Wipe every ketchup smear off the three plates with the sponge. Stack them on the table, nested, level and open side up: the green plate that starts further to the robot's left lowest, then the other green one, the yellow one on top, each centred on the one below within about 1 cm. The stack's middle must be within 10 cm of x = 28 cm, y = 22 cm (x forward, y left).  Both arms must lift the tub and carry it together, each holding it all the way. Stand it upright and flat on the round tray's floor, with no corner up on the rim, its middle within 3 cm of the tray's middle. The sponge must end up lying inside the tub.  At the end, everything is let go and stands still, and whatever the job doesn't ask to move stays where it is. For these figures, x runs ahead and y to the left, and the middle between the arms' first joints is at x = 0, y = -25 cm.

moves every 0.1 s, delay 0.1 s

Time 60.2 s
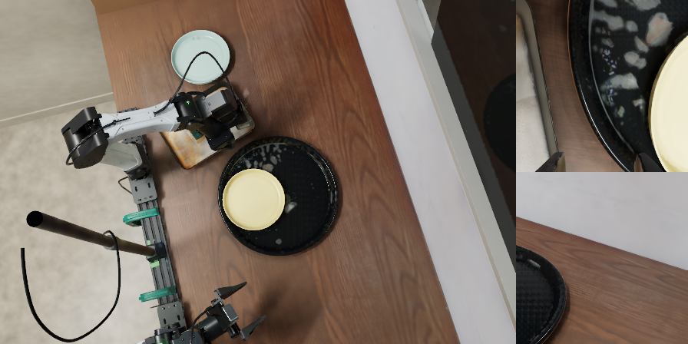C578 R504814239585506553553480417092 L484838341538591484531471410033

L523490475498528492500
L517489482498519492500
L514488488497512493500
L512488491497508494500
L512488493497506494500
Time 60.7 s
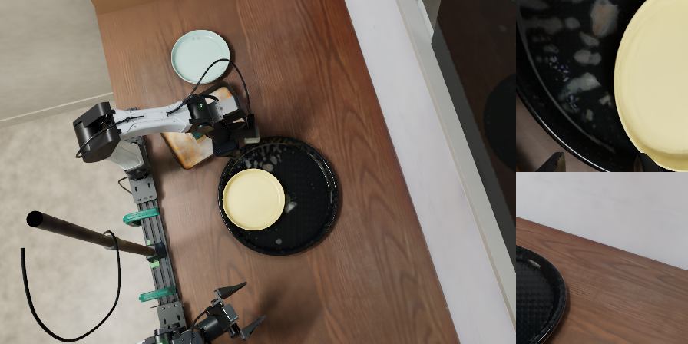C578 R504814239585506553553480417092 L487839337536590476512470405033

L511489493497505495500
L511489493497505495500
L509491494497504496500
L505495496498503497500
L502498497
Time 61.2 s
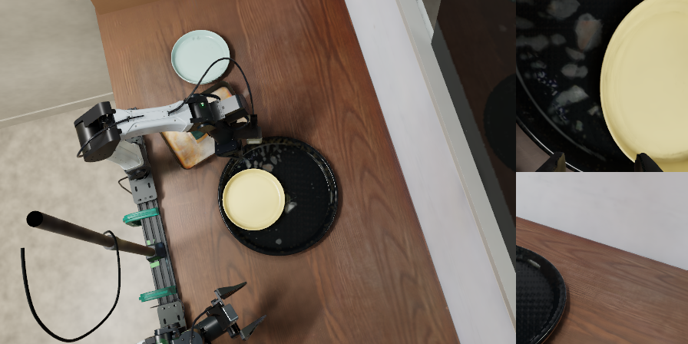C578 R504814239585506553553480417092 L489836335539588473507468406033

hold
hold
hold
hold
L505510498
L509520494
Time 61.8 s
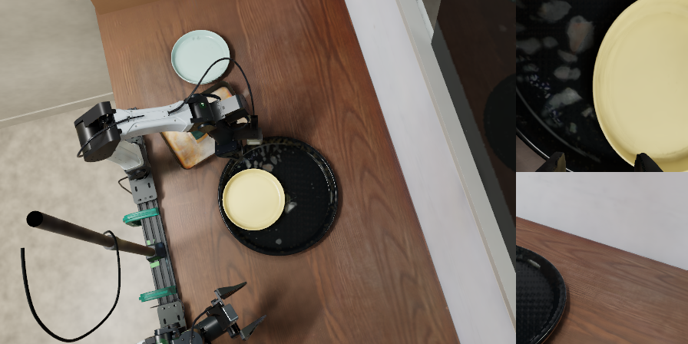C578 R504814239585506553553480417092 L491836335540587472504468405033

L510538489
L506554485498497507500
L502556486498496508500
L500552490499495508500
L497540495500495507500
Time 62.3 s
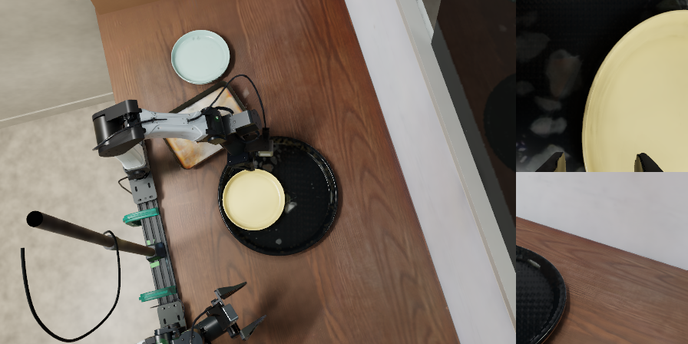C578 R504814239585506553553480417092 L499850329542586470500467406033

L495534497501495506500
L493523500501496505500
L491516502501496505500
L491512503501496505500
L491511503501496504500
